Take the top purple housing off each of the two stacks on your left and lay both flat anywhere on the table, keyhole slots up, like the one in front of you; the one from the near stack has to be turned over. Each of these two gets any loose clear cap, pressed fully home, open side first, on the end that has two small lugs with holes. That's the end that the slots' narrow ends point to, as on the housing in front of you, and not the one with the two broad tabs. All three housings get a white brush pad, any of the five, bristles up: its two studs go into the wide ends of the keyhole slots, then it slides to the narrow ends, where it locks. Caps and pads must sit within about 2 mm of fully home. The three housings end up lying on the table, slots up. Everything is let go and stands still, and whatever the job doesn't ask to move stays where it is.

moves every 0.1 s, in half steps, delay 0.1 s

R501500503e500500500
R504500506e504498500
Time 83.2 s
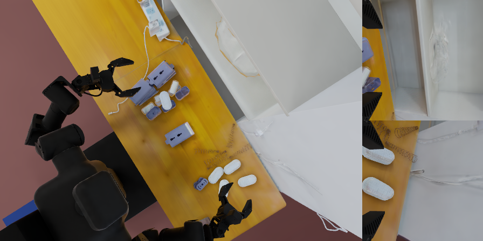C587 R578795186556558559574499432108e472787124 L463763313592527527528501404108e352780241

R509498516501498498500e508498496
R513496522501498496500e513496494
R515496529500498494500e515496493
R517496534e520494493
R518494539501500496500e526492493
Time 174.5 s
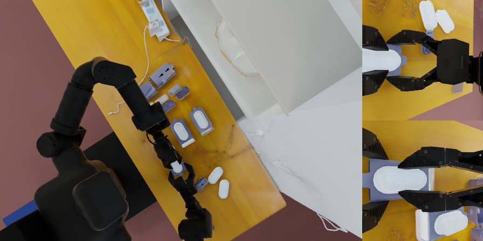C587 R500819205470582549586501551076e516729094 L498808210532576444414499448037e436710304

R541522471491508495490 L492520527507496505490
R544526467489508494490 L492522527507498505490
R544524469489508494490 L490522526507498505490
R542524469489510494490 L490522526507498505490
R519514484495504496490 L493512512504498501490
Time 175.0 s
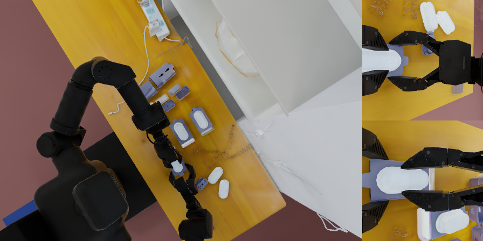C587 R501819205471582549586501551076e515729094 L498808211533576444415499448037e436710305

R497502501500498500490 L496500500502500501490
L495502502
R504504495 L496504505
R504504495 L497504503
R504504495 L497504503
R505504493 L496504505
R505504493 L496504505
R504504495 L496504505
R504504495 L497504503
R504504495 L497504503
R504504495 L496504505
R504504495 L496504505
R504504495 L496504505
R503504497 L496504505
R503504497 L496504505
R504504495 L497504503
R504504495 L496504505
R501502496 L497502503
R497498497 L497498501500502500490
R500498496500500500515 L497498501500502500520
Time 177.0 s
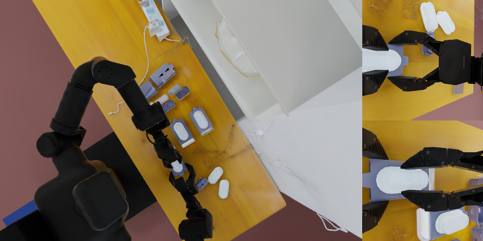C587 R501819204471582549586500551076e515729094 L498808210533576444414499448037e436710305

R501498498500500500515 L499500502500500500520
R503498499500500500513 L499498502500500500517
R493492508504498501507 L503490497499500497507
R495446502 L496450509499500497505
R500402494 L490412522
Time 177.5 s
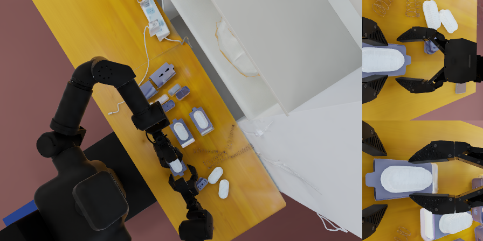C587 R502817202470583547586502550090e513726091 L495807212531578445414498448056e431708306

R514386486505498498505 L481410546500500496525
R522394474503498497505 L466430562500500496523
R533416459503498497514 L462450567501500498537
R539432448505498498512 L464456561501500498527
R529456457503500499511 L475468544499500497524
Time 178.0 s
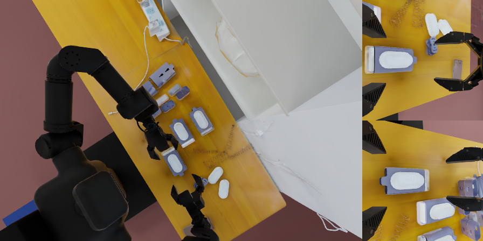C587 R507796193470583548586501551099e506715083 L488792226532577445414499448089e414700312

R520472475503502499507 L486478525499500497513
R504484495 L495488509500500500506
R499492504 L500492500
R493494508 L501494496
R493494508 L501494496
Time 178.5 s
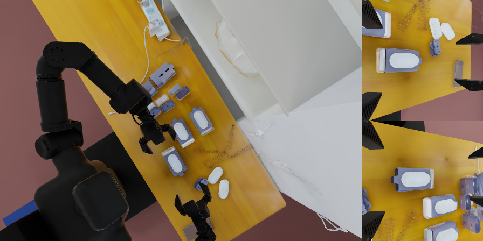C587 R511791188471583548587501550108e499710079 L485789231532577445415499448108e405699313

R493494508 L501494496
R493494508 L501494496
R495496507 L501494496
R496498505 L501496498
R497498503
hold
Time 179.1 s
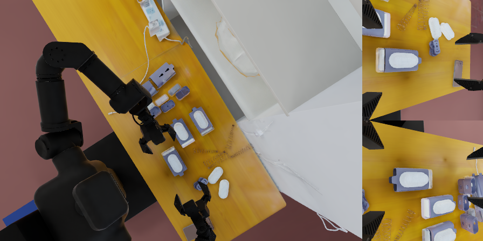C587 R511791188471582549586501551108e500710079 L485788231532577445415499448108e405699313

hold
hold
hold
hold
hold
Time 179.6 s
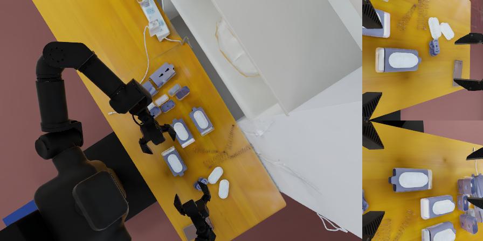C587 R511791189471582549586501551108e500710079 L485788231532577445415499448108e405699313

hold
hold
hold
hold
hold
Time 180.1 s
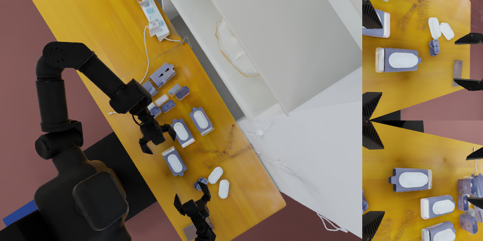C587 R511791189471582549586501551108e500710079 L485788231532577445415499448108e405699313

hold
hold
hold
hold
hold
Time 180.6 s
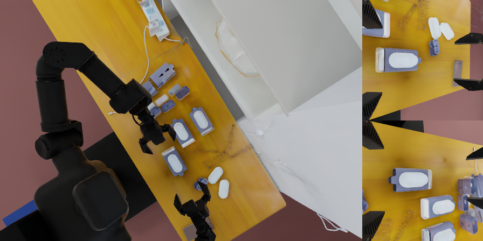C587 R511791189471582549586501551108e500710079 L485788231532577445415499448108e405699313

done
